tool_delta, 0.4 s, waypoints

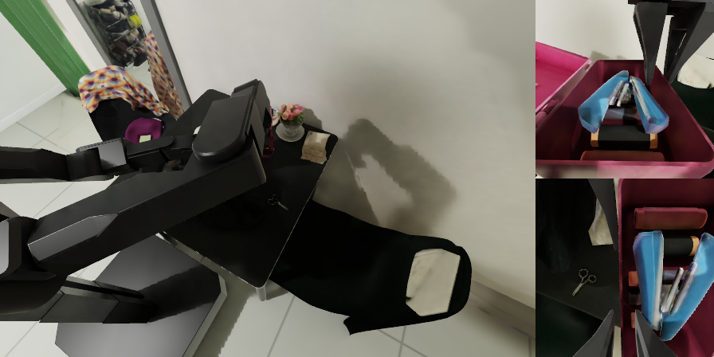R -33 598 482, -7 100 4, -5 -4 100, 18. L -103 632 519, 99 9 7, 7 0 -100, 86. Camera 805, 0 85 52, 100 0 0

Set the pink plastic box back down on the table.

R502500508501500500501 L500500500500500500474
